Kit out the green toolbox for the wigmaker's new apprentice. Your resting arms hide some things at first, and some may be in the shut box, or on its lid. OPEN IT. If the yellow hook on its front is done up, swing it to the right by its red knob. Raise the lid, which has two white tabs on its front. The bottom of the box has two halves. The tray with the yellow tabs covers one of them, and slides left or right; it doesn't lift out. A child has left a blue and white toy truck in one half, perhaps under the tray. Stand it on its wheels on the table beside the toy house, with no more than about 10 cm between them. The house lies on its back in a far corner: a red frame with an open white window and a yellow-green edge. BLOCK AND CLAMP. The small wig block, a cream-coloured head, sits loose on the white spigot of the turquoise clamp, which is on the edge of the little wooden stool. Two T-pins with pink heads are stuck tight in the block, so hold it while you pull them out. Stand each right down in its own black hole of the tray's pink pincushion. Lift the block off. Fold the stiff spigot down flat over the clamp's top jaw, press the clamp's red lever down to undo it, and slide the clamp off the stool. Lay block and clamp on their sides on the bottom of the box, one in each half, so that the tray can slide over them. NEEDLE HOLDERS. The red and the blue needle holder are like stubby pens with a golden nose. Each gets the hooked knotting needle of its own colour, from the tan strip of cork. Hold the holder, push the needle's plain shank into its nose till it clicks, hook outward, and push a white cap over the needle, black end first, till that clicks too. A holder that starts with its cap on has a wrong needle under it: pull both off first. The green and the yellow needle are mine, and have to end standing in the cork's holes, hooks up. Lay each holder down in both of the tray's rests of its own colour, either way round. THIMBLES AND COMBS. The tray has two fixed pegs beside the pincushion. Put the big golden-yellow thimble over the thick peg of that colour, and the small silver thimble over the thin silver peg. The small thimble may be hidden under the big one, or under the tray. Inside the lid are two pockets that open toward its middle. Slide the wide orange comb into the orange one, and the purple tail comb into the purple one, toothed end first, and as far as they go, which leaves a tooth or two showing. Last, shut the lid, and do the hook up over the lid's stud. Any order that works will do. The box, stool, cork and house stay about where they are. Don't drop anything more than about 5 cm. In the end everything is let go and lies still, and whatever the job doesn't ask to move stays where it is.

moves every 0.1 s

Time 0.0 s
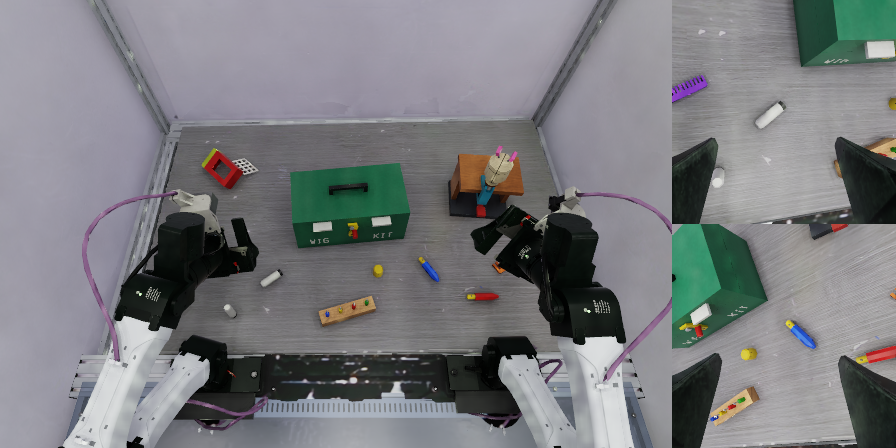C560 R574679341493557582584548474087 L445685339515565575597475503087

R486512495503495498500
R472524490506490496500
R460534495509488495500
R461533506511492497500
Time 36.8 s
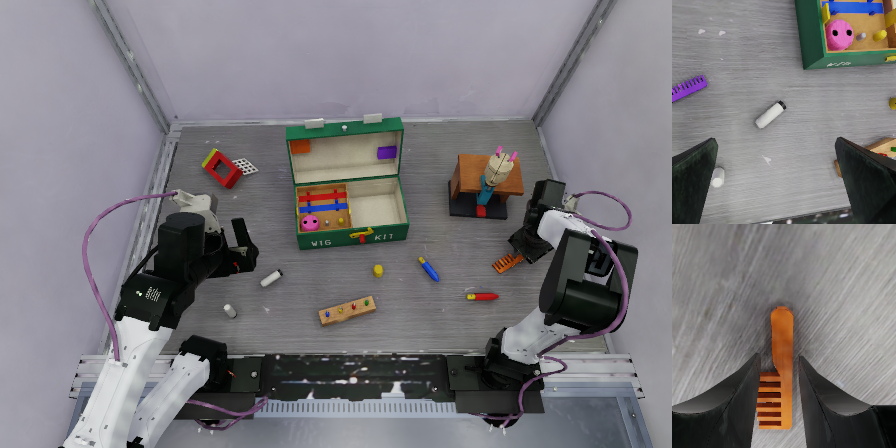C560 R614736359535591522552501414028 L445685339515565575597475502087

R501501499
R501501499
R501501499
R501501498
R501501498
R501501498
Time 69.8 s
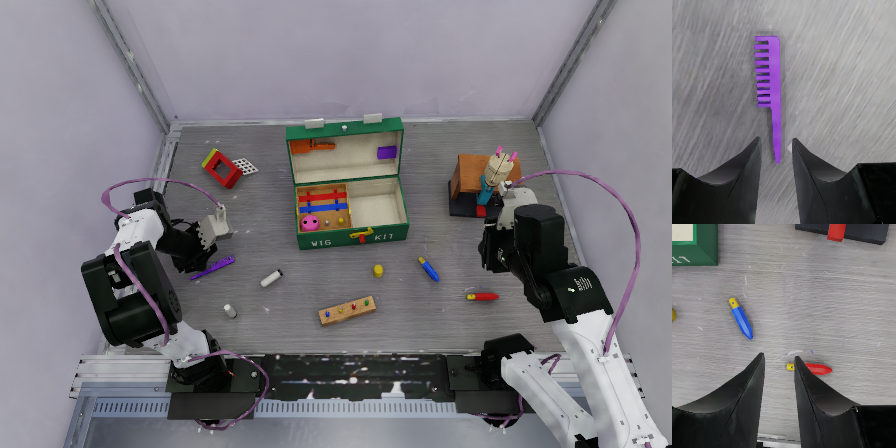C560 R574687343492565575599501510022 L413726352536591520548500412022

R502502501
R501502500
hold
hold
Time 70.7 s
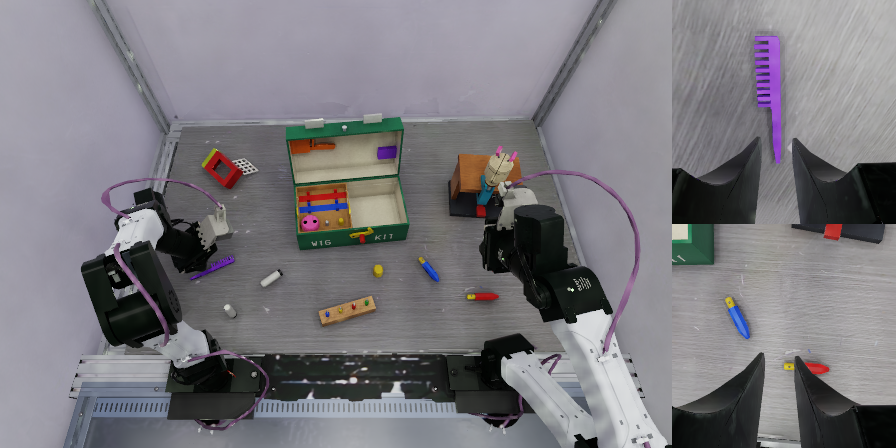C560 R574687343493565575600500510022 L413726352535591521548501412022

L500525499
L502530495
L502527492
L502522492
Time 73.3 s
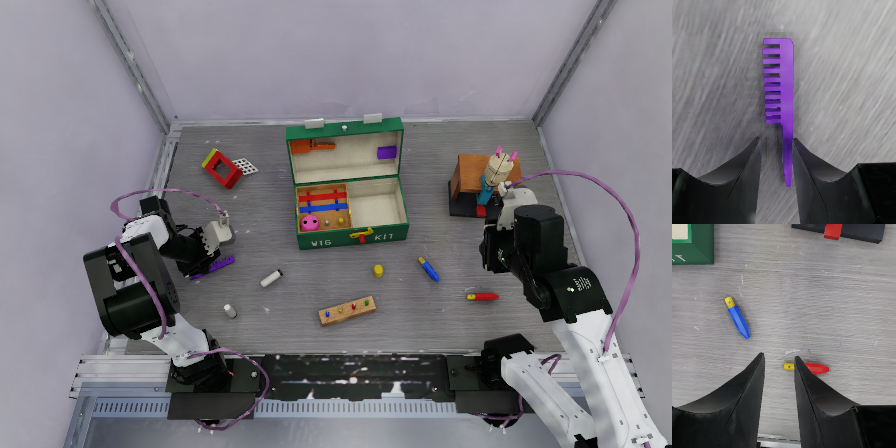C560 R574687343493565575600500510022 L412733353535591522548503412022

L502495494
L501495496
L500495498
L500495499
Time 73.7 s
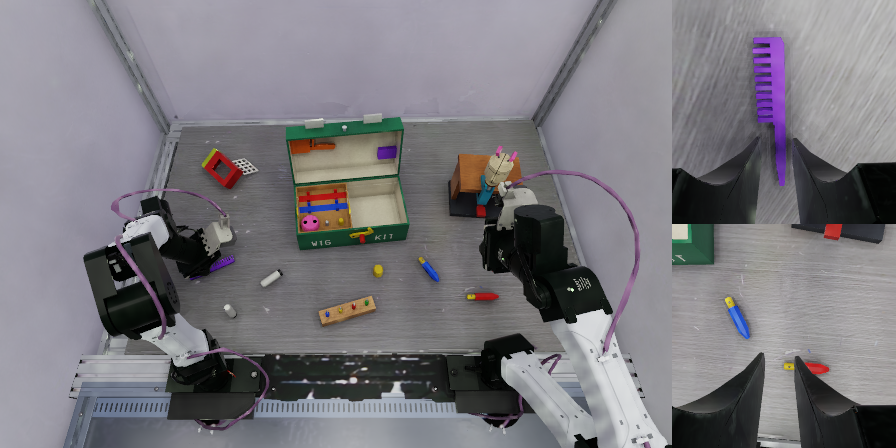C560 R574687343493565575600500510022 L413733352535591520548501412022

L500495499
L500499499
L500502499
L500505499
L500507500
L499505502
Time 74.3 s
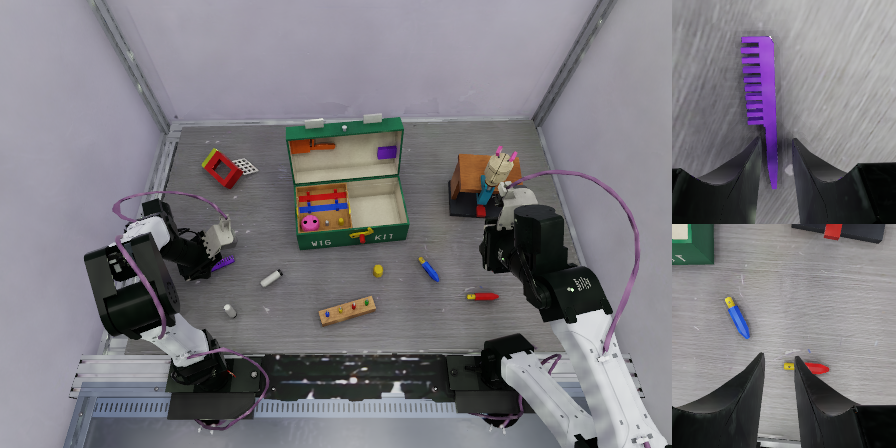C560 R574687343493565575600500510022 L413735350535592519548500412022

L499503504
L498502504
L498502504
L498502504
L499502504
L498502504
L498502504
L498502504
L499502504
L498502504
L498502504
L498502504
L498501504501500500479
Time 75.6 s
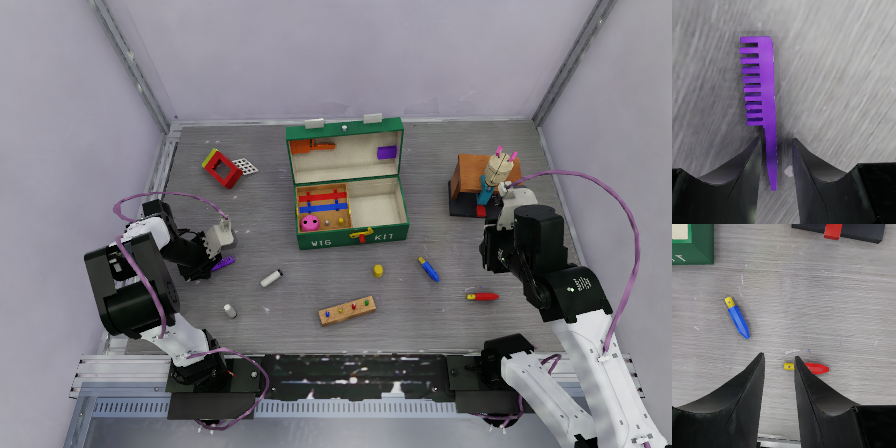C560 R574687343493565575600500510022 L413735350536592519548500412018

L498502504501500500479
L498502504501500501487
L498501505502500501494
L498501505502500501494
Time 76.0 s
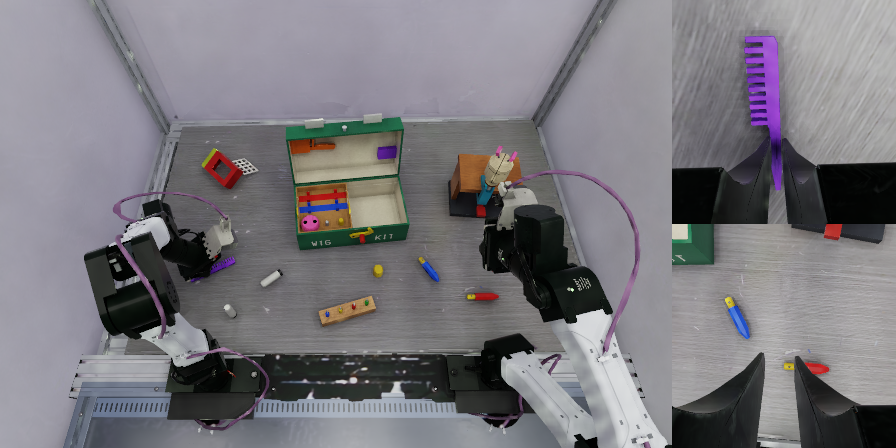C560 R574687343493565575600500510022 L414735350536592518548499412007

L498501505502500501494
L498502505
L498501505
L498488505
L498474506
L507453519510506506494
L515433534520512511494
L527419546528518515494
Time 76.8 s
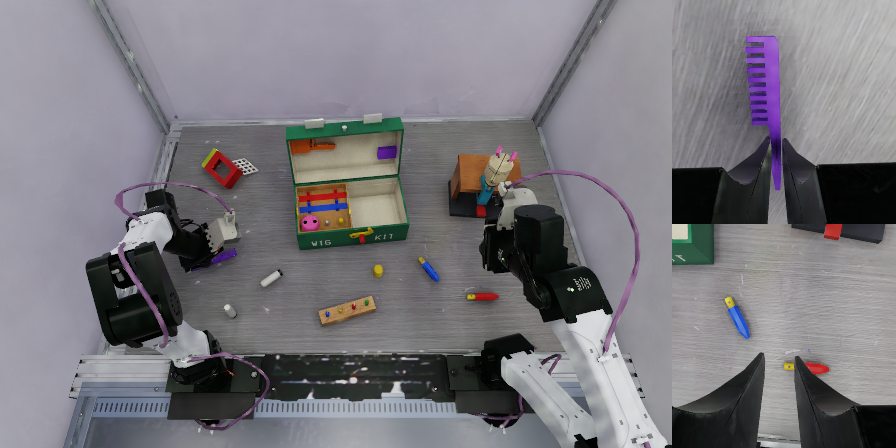C560 R574687343493565575600500510022 L417725356532591525539511409007

L533416549531520516494
L537422548530520515494
L540427546530519515494
L546430547532520515494
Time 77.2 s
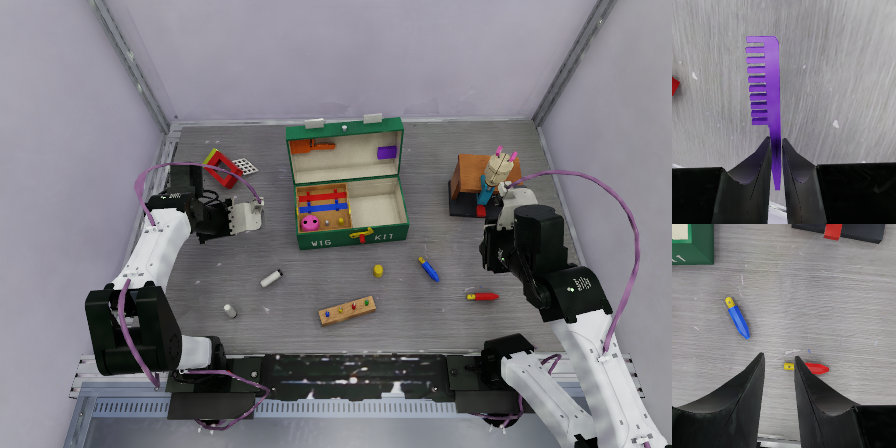C560 R574687343493565575600500510022 L431706368529587541512539409007

L551429549535521515494
L558432548537522514494
L563435548538522514494
L569446543538521515494
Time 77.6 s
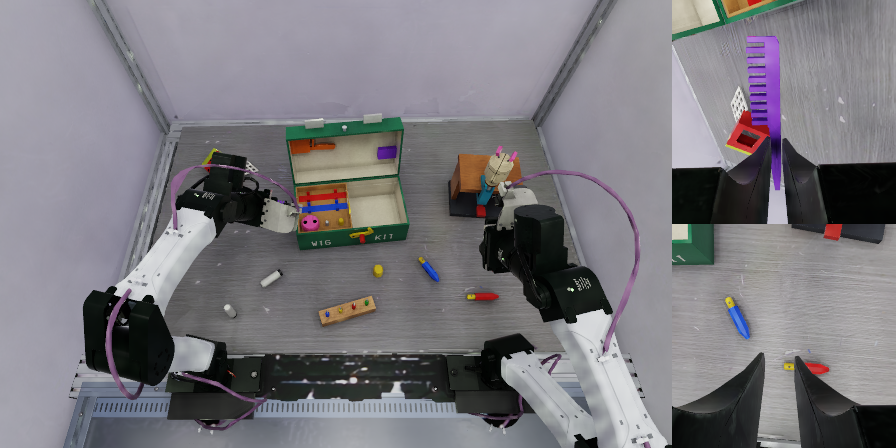C560 R574687343493565575600500510022 L452695377531578554481561423007

L573453540537520515494
L572465537535516513494
L568474534534513511494
L559480534532506506494
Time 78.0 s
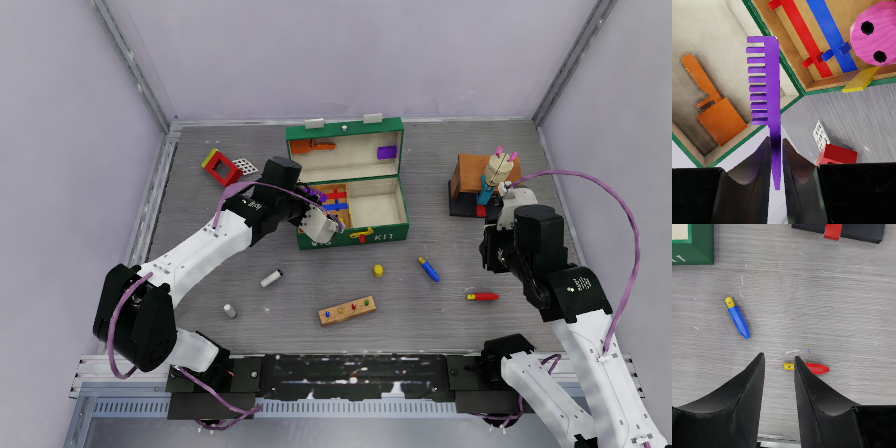C560 R574687343493565575600500510022 L476692383536567565455573449007

L552485533531501501494
L539490535528494494494
L529491536526490489494
L517490539523486483494
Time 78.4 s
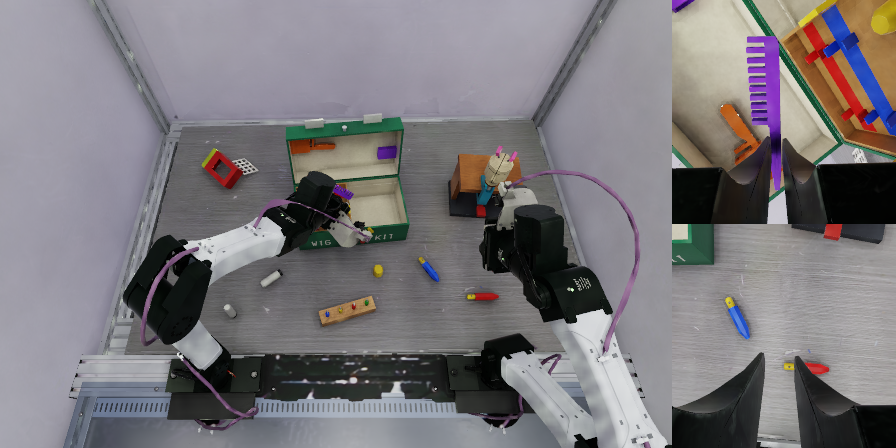C560 R574687343493565575600500510022 L490699390536556575452580463007

L510488541521484478494
L502487539519483475494
L497487537517483474494
L493485533515484475494
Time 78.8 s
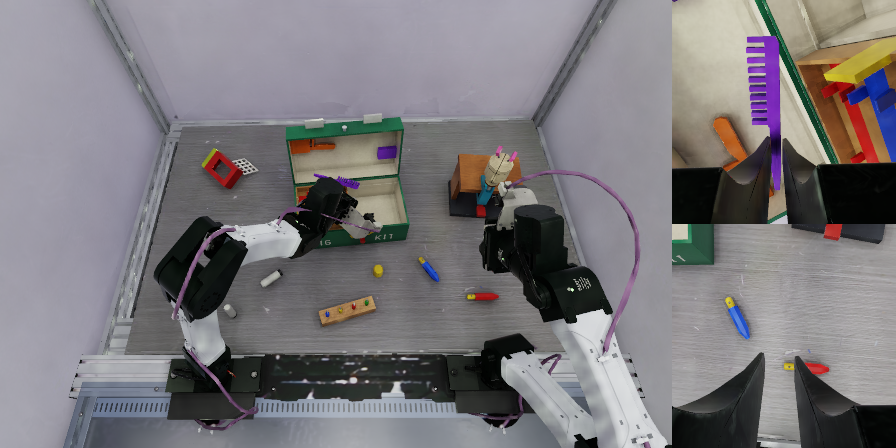C560 R574687343493565575600500510022 L493706398533543584467589467007

L488483532513485476494
L485482529512486478494
L485481526511487480494
L487481524511489482494
